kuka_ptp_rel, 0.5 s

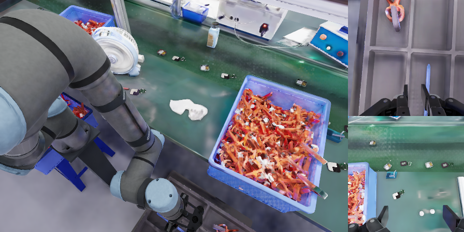R joints -72 -54 -112 -78 82 15, 373 -535 409, 46 0 -89, 2 -100 1, 88. L joints -165 -125 -127 -6 90 10, 4 -57 -103, 6 -19 -98, -100 -8 -4, 25. Camera -88 -82 698, 48 30 -82, 54 -84 0

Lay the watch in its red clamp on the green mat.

L: PTP_REL {A1 0.56, A2 -10.04, A3 10.48, A4 13.36, A5 1.10, A6 -4.17}
L: GRIP(25.6)
